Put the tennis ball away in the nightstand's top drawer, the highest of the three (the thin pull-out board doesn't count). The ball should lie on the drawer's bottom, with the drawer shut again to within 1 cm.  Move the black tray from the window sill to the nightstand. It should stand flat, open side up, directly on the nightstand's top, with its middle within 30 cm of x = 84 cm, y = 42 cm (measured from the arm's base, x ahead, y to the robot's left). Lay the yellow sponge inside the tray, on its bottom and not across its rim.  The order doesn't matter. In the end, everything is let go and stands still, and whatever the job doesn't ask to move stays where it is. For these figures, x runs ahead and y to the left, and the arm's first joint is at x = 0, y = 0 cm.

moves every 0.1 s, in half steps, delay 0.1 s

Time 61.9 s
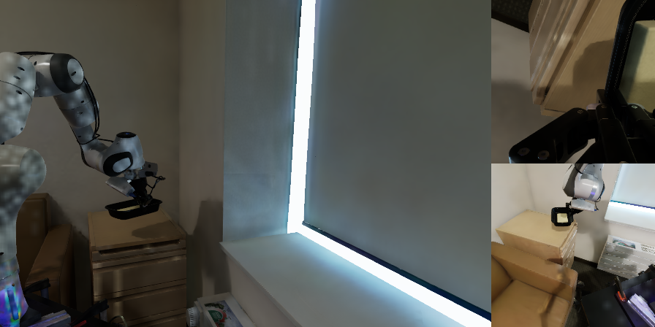C507 R390598602504591540420478556011e359475486

R465564633496472499490
R476584596496480499490
R484594571496484499490
R492592543496488499490
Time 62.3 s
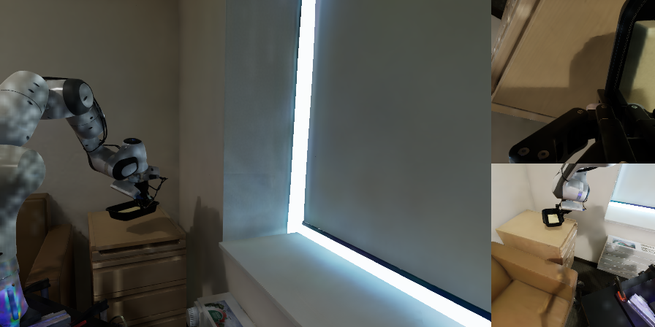C507 R385606620499591541415478547011e360490496

R495584526496492499490
R495566514496494499490
R493548510497496497490
R492536509
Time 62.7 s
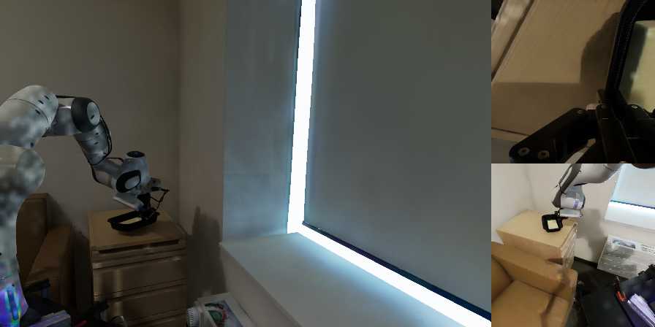C507 R385619624498592540413478545011e362501501

R490530507
R492518506
R493510504
R494502503
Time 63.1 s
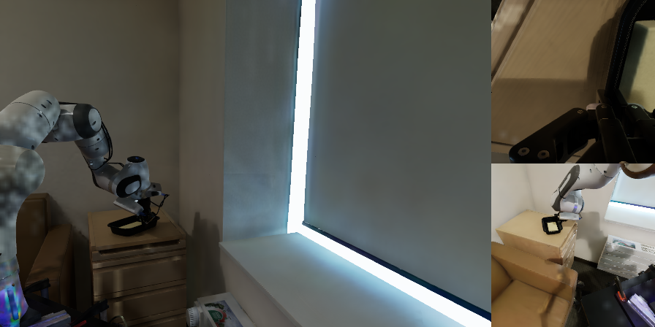C507 R385624624498592539413479545011e362505503

R494502500
R494502497
R494504497
R496504496499498499522
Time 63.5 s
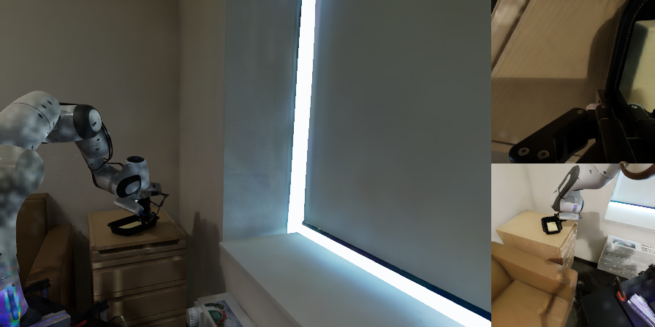C507 R384624625498592540413479544011e362506503

R499506496497500500522
R499506496497500500522
R500502497499502501513
hold
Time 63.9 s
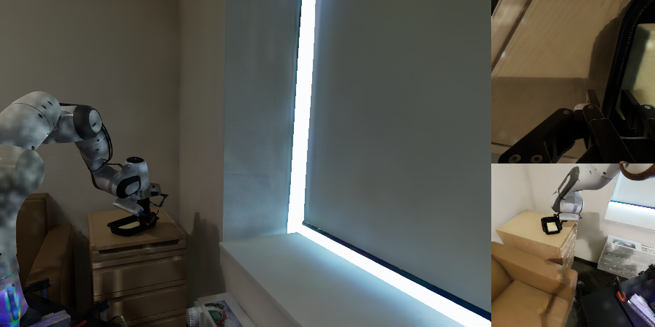C507 R384625625498592539412480543032e362506503

R500496500
R500496500
R500496500
R500496500
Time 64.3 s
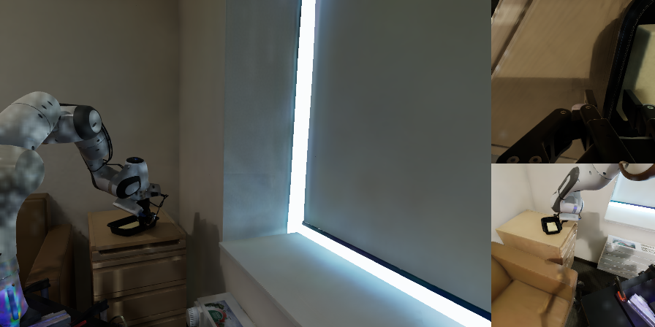C507 R384625625498592539412480544034e362506503

R501496499
hold
hold
hold
R497498497
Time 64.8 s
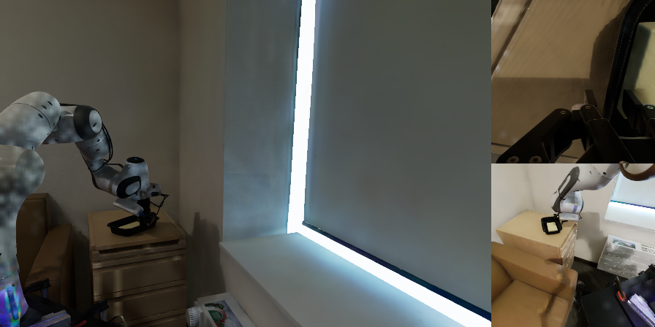C507 R384624625498592539413479544034e362506503

R497498497
R497482492
R498466484
R498440473
R499422458
R499402441
R499390429
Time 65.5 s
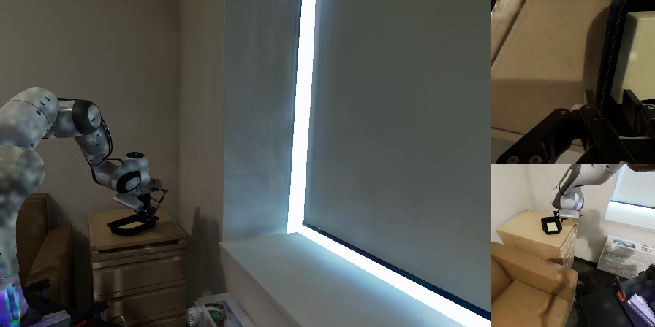C507 R385617625498591541413478544034e362501501

R498402428
R498420431494496497500
R498452442494496497500
R499480452494496494500
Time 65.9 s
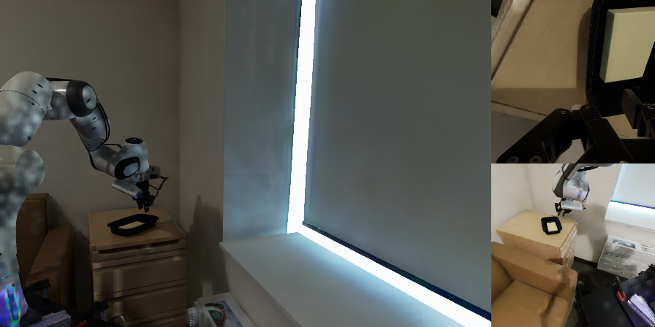C507 R385603620497591541414477545034e362488496

R501498465494496494500
R502504472494496494500
R504504479497496494500
R504500482497496494500
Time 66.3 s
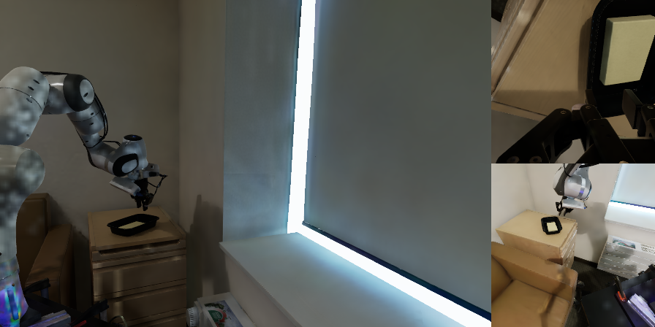C507 R384601617497592540414477545034e361485494

R503498486499496496500
R501496490
R500496494
hold
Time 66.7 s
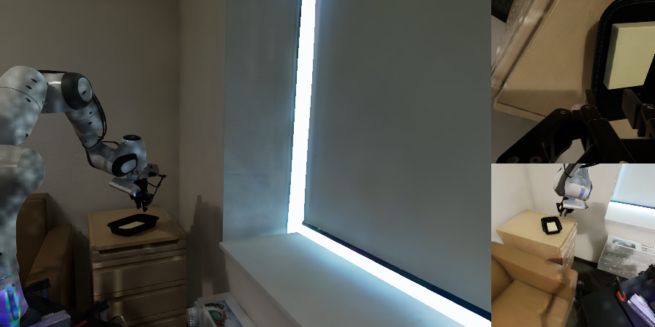C507 R385601615498592539413480544034e361484493

hold
hold
R500502503
R499500504
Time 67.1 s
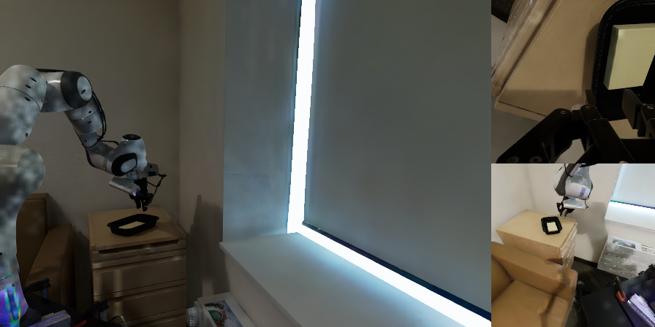C507 R385601614498592538412480544034e360483493

R500500506
R500500506
R500500506
R500500506
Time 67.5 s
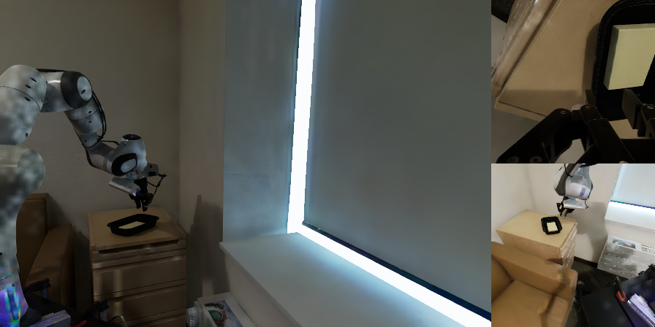C507 R385601614498592538412480544034e360483493

R500500506
R500500506
R500500506
R500500506
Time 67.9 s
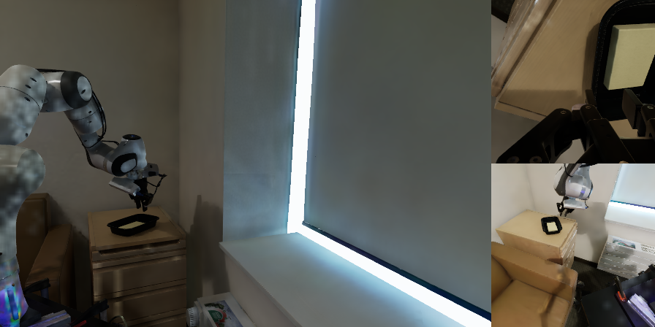C507 R385601614498592538412480544034e360483493

R500500506
R500500506
R500502503
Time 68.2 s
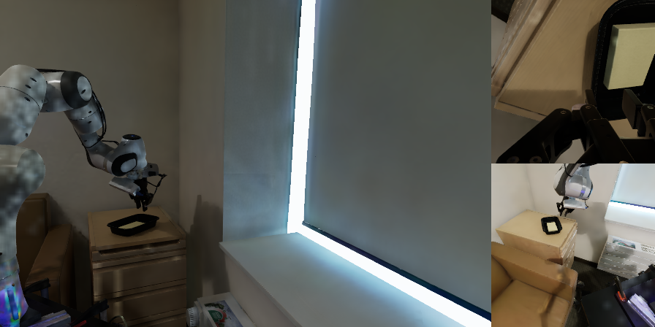C507 R385601614498592539412480544034e360483493

done
